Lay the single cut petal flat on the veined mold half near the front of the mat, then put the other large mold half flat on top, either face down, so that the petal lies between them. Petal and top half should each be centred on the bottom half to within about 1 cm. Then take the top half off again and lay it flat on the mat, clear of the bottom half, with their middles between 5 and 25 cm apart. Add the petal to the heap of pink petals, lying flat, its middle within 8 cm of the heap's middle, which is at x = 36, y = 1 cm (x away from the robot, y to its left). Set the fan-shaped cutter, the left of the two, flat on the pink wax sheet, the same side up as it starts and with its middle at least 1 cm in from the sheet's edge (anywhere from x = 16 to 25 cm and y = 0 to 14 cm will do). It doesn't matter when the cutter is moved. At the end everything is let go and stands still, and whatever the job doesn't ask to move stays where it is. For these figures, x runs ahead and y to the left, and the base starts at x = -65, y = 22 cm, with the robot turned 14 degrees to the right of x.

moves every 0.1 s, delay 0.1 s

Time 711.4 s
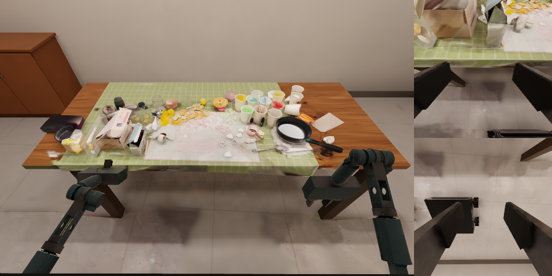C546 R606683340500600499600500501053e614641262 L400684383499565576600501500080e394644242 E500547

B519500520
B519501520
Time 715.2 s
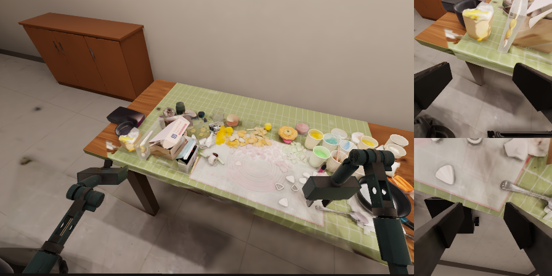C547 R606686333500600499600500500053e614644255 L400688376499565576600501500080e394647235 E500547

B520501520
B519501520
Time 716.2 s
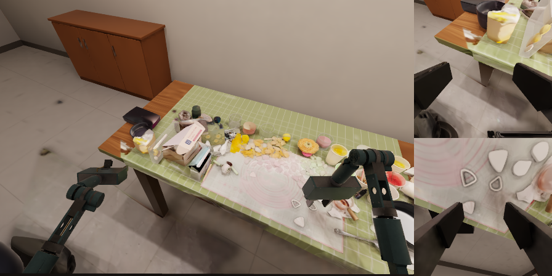C546 R606682335500600499600500500053e614640257 L401684380500565576600501500080e394643239 E500547

B519500520
B514500514
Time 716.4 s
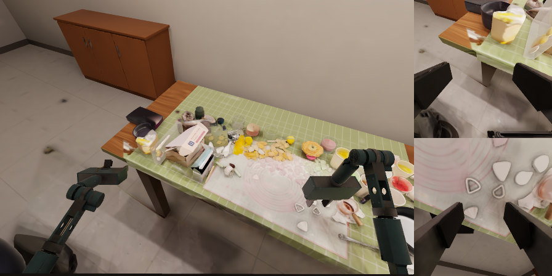C547 R606684335500600499600500500053e614642256 L400685378499565576600501500080e394645238 E500547

B510500509
B505500505
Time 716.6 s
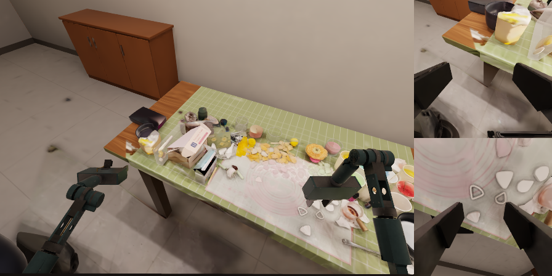C547 R603685333500600499600500499053e611642254 L398686378500565576600501499080e390646237 E500547

hold
hold
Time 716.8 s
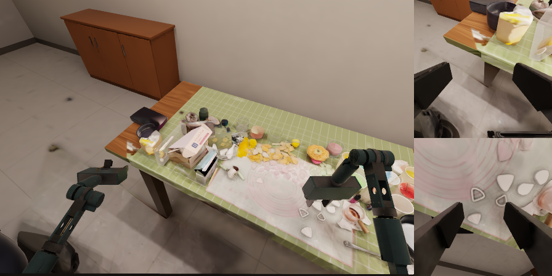C547 R603685332500600499600500499053e611642253 L398686378500565576600501499080e390646237 E500547

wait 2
R498509500500499500494
R496518499500498500494
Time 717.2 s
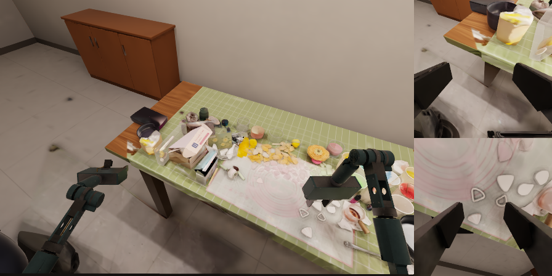C547 R603685332500600499600500499052e611642253 L398686378500565576600501499080e390646237 E500547

R493532498500497500500
R491543498500496500500
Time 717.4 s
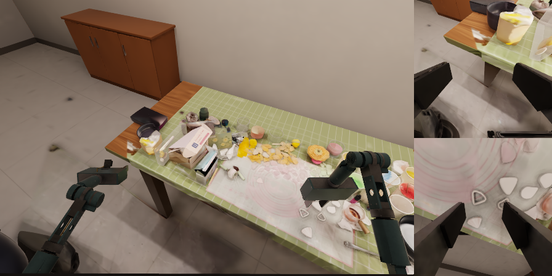C547 R602689333500600500600500501049e610643252 L398686378500565576600501499080e390646237 E500547

R492536497499497500500
R495525498499498500500
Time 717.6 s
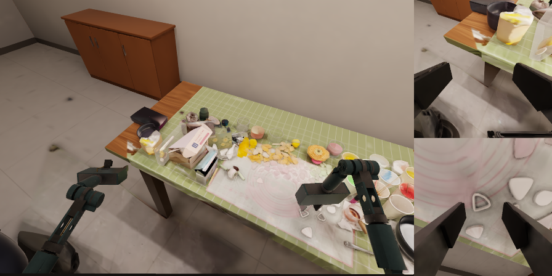C547 R601696333500600501600500503048e609643250 L398686378500565576600501499080e390646237 E500547

R498512499
R499503498
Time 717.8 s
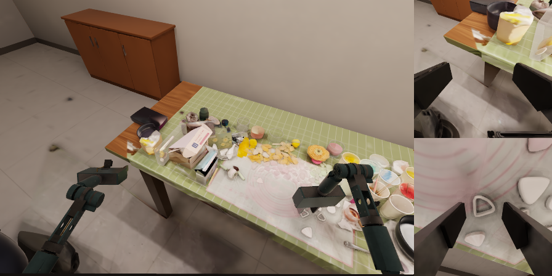C547 R600702333500600500600500505048e609643249 L398686378500565576600501499080e390646237 E500547

hold
hold
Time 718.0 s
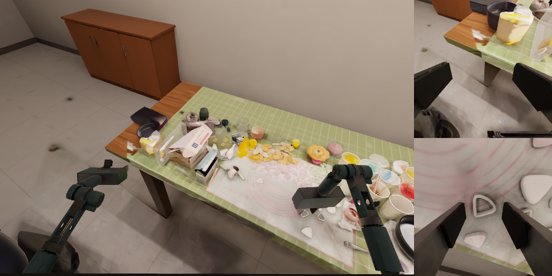C547 R600703332500600500600500505048e608644249 L398686378500565576600501499080e390646237 E500547

hold
R501504498
R501507497500499500500
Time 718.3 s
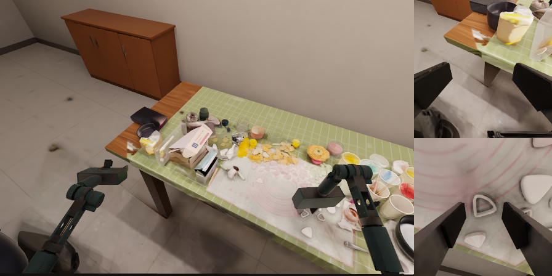C547 R600703332500600500600500505048e608644248 L398686378500565576600501499080e390646237 E500547

R500509497
R500510499
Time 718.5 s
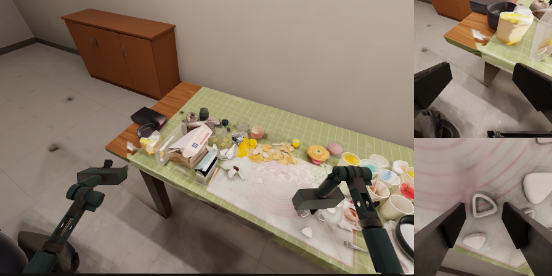C547 R600704332500600500600500506048e608644248 L398686378500565576600501499080e390646237 E500547

R500507500
R500504500
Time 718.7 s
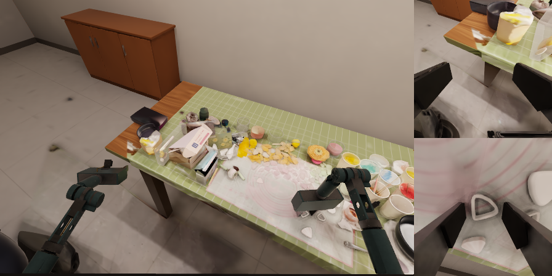C547 R600706332500600500600500506048e608644247 L398686378500565576600501499080e390646237 E500547

R500502499500500500479
R500501499500500500479
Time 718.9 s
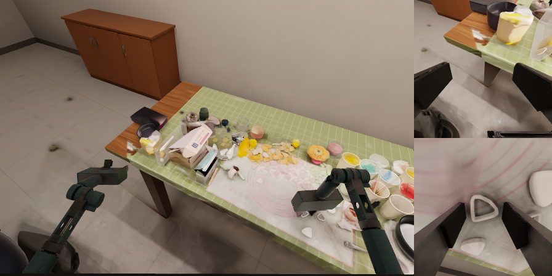C547 R600707332500600500600500506042e608644247 L398686378500565576600501499080e390646237 E500547

R500501500500500500492
R500500501500500500494
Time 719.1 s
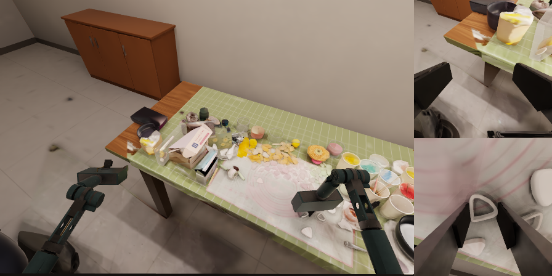C547 R600707331500600500600500506034e608644247 L398686378500565576600501499080e390646237 E500547

R500500500500500500494
R500500500500500500494
R500494500500500500504
R500488500
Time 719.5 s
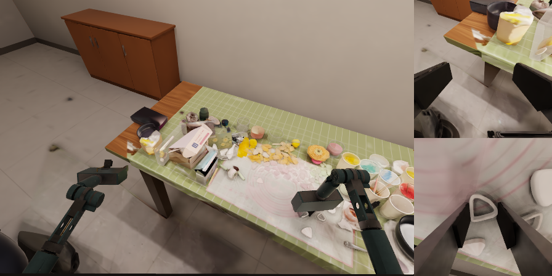C547 R600707331500600499600500506034e608644247 L398686378500565576600501499080e390646237 E500547

R493485507
R485483513
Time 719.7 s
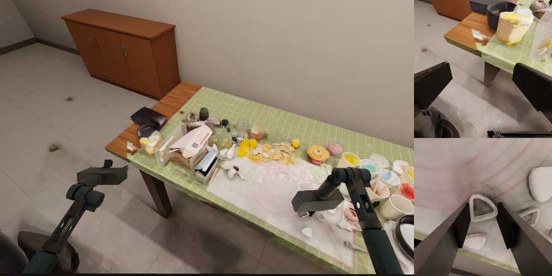C547 R599704331501600499600499506034e608644248 L398686378500565576600501499080e390646237 E500547

R473489523
R465496530500499500500
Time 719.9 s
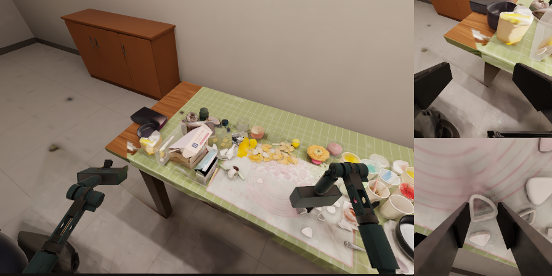C547 R596701334501600499600499506034e606643252 L398686378500565576600501499080e390646237 E500547

R461502532
R461506533
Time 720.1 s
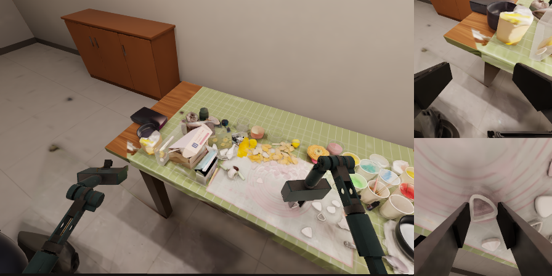C547 R588701341501600499600499506034e601642258 L398686378500565576600501499080e390646237 E500547

R473511521
R485514511
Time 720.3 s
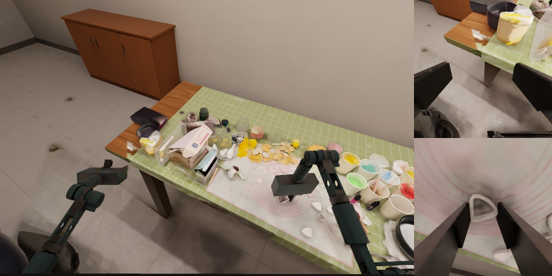C547 R581703347501600499600499507034e597640264 L398686378500565576600501499080e390646237 E500547

R494512504
R499508501
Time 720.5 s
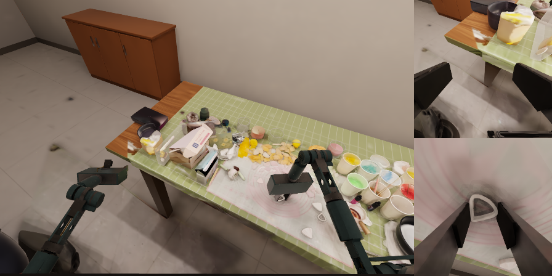C547 R579706349501600499600499507034e595640265 L398686378500565576600501499080e390646237 E500547

R500503500
hold
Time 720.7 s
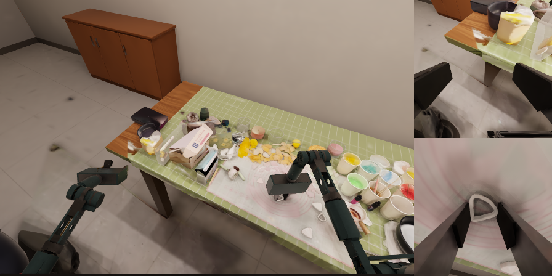C547 R579707349501600499600499507034e595639266 L398686378500565576600501499080e390646237 E500547

hold
hold
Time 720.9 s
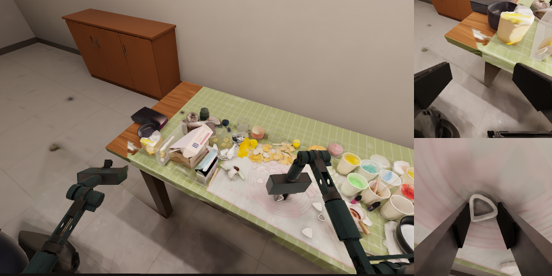C547 R579707350501600500600499507034e595639266 L398686378500565576600501499080e390646237 E500547

R500500500500499500514
R500499500500499500510
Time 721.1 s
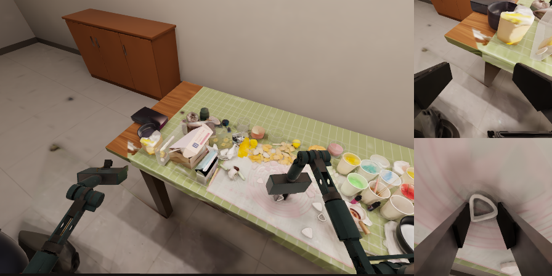C547 R579707350501600500600499507038e595639266 L398686378500565576600501499080e390646237 E500547

hold
hold
